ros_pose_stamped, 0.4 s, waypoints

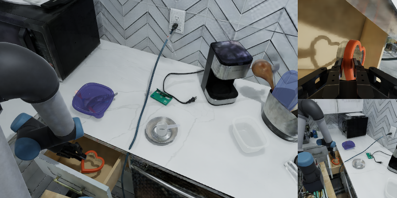R 243 266 -75, 21 -57 -79, 27 -74 61, 20. Camera -82 -212 838, 61 29 -74, 42 -91 0
pose: {position: {x: 0.2435, y: 0.2663, z: -0.0750}, orientation: {x: 0.932, y: 0.164, z: 0.055, w: 0.318}}
gripper: {position: 0.0197}

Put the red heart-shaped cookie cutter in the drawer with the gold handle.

pose: {position: {x: 0.2435, y: 0.2663, z: -0.1000}, orientation: {x: 0.932, y: 0.163, z: 0.055, w: 0.318}}
gripper: {position: 0.0000}
